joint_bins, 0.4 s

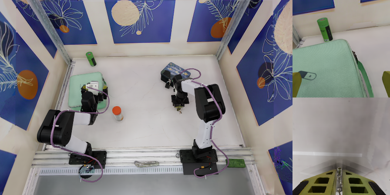R joints 13 108 66 -47 0 13, 314 -229 12, -1 0 -100, 2 -100 0, 4. L joints -7 86 20 53 -11 6, 394 285 140, 97 7 -22, 3 -99 -14, 93. Camera -186 -37 961, 52 1 -86, -1 -100 -2

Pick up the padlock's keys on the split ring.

128 120 138 111 128 128 2 128 128 128 128 128 128 255
